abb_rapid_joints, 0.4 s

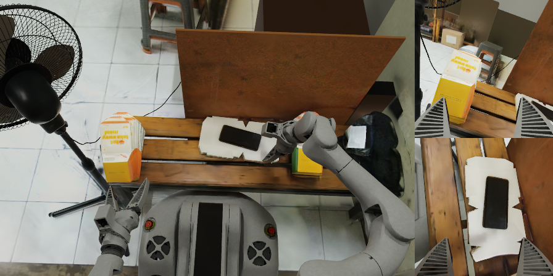R joints -14 -61 -61 -110 6 -48 63, 567 -207 140, 26 26 -93, 96 -17 22, 118. L joints 141 -18 -10 -166 -18 31 -11, 352 269 227, 93 2 -38, 14 -94 31, 119. Camera -17 -9 1348, 44 2 -90, 5 -100 0
T_ROB_R: MoveAbsJ [-14.5,-61.4,-60.6,-110.2,5.8,-48.5,63.1], vmax, fine, tool0;
T_ROB_R: g_MoveTo 118.4;
T_ROB_L: MoveAbsJ [141.2,-18.2,-10.3,-166.4,-17.8,30.6,-10.6], vmax, fine, tool0;
T_ROB_L: g_MoveTo 118.9;

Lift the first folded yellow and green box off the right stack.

T_ROB_R: MoveAbsJ [-13.7,-78.4,-67.6,-138.5,-10.2,-61.4,64.6], vmax, fine, tool0;
T_ROB_R: g_MoveTo 119.8;
